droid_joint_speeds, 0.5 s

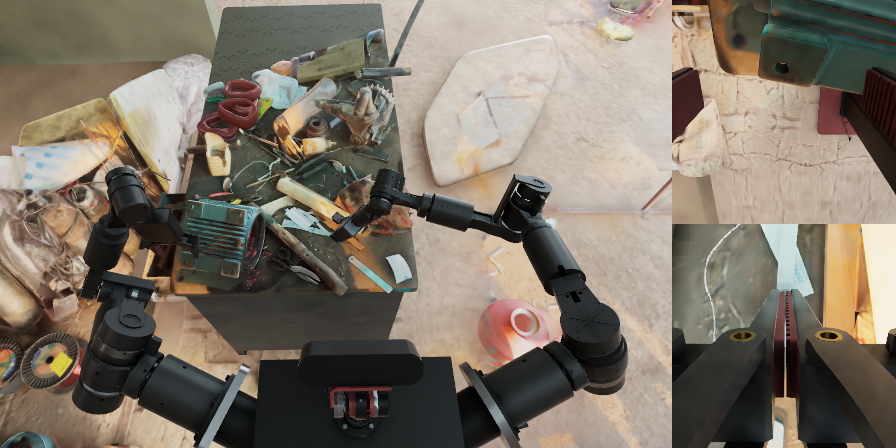R joints -23 72 35 -78 56 71 25, 505 36 44, 29 32 -90, 76 -66 1, 1. L joints 45 61 -92 -113 -65 141 -61, 376 463 181, 1 1 -100, 0 -100 -1, 86. Camera -141 22 1213, 51 1 -86, -2 -100 -2

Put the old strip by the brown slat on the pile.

[0.05, 0.12, 0.04, 0.22, -0.02, -0.02, -0.07, 1.00, 0.00, 0.00, 0.00, 0.00, 0.00, 0.00, 0.00, 0.00]
